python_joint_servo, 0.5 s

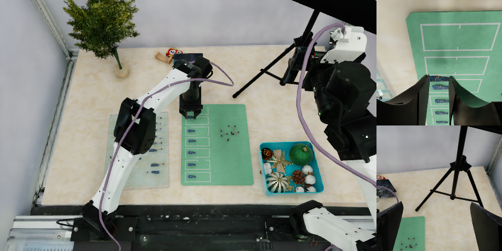R joints 21 56 78 -28 24 4, 315 -265 424, 99 -7 -11, -8 -100 -4, 86. L joints -34 143 130 -69 -6 -33, 404 31 39, 17 0 -99, -1 -100 0, 27. Camera -155 16 959, 49 2 -87, 0 -100 -2
right.servo_j([0.358, 0.981, 1.363, -0.481, 0.423, 0.075])
right.gripper.move(0.086)
left.servo_j([-0.596, 2.487, 2.265, -1.197, -0.103, -0.584])
left.gripper.move(0.027)

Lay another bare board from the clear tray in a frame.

left.servo_j([-0.609, 2.476, 2.198, -1.127, -0.122, -0.594])
left.gripper.move(0.020)
